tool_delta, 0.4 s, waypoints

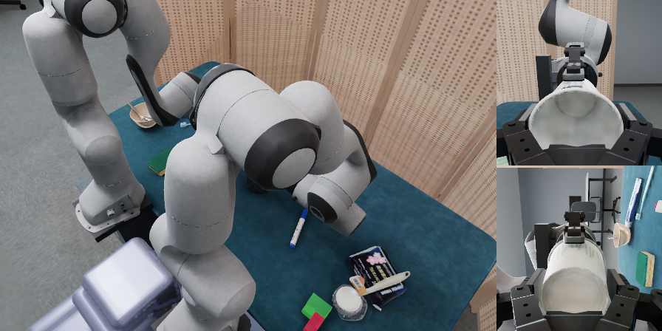R 35 770 673, -70 1 71, 0 100 -1, 59. L 7 769 695, 71 0 -71, -71 1 -71, 71. Camera 1010, 0 77 63, 100 0 0

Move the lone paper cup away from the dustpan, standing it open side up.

R500500500500500500501 L500498499500500500495
